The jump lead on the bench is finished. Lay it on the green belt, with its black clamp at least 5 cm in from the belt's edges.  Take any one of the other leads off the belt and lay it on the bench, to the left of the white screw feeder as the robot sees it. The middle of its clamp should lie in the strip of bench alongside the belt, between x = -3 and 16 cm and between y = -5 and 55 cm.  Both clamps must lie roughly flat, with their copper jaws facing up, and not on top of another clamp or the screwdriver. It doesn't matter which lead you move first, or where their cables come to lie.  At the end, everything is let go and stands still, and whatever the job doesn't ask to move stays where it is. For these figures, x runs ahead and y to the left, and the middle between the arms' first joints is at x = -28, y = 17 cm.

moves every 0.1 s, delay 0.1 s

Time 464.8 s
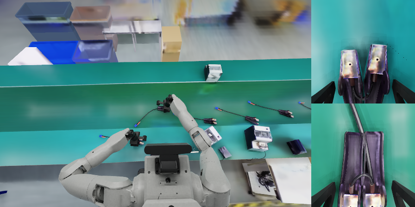C561 R521821412475597504508498600077e581767312 L461819331521598499491501400078e372749257

L500500500
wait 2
R504489499502500500500 L497489500503500500500
R507477499505500500500 L495477501505500499500
R510467500507500499500 L492468500507500499500
R515466501508501499500 L487465503508500500500
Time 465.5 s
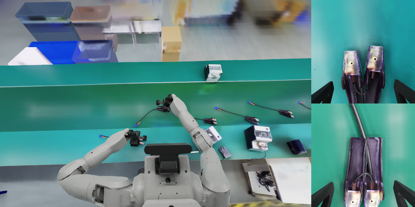C561 R520813412473596509507493600080e585767311 L461812332523597505490507401081e370745256

R516469500507501498500 L489469499506500500500
R513473499506501498500 L491472499505500500500
R508485500504500499500 L494485499503499501500
R504496500 L496495498
R502502499 L498500500
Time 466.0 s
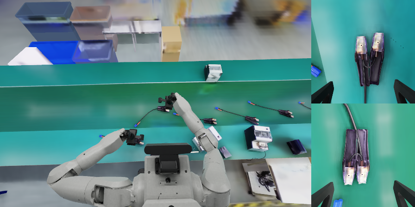C561 R524802412474595517507484598080e592767310 L457800332522597512490515402081e365737253

R502503498
R502502499
R502502500
R502501500
hold
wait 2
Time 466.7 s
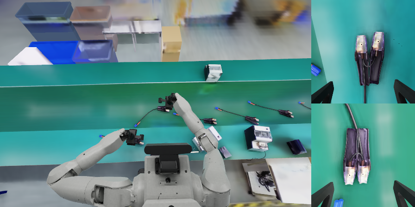C561 R525802412474595517508484598080e592767310 L457801332522597512491515402081e365737253

hold
hold
hold
hold
hold
